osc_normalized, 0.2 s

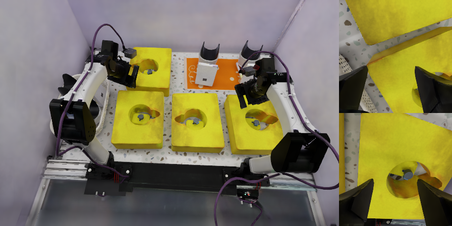R 292 -314 156, 38 -2 -93, 28 -95 14, 72. L 387 249 157, 48 -23 -85, -38 -93 4, 77. Camera -165 18 893, 47 3 -88, 4 -100 -1

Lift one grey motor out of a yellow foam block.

[-0.040, -0.079, -0.035, 0.042, -0.012, -0.132, -0.26, 0.158, -0.065, -0.018, 0.007, 0.004, 0.050, -0.47]
